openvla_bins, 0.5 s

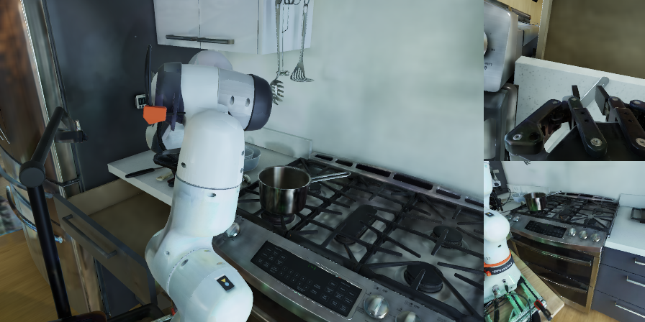R -183 110 1199, -1 87 49, -87 -25 43, 28. Camera 645, 0 -91 -41

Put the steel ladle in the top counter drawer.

167 111 154 122 171 147 95
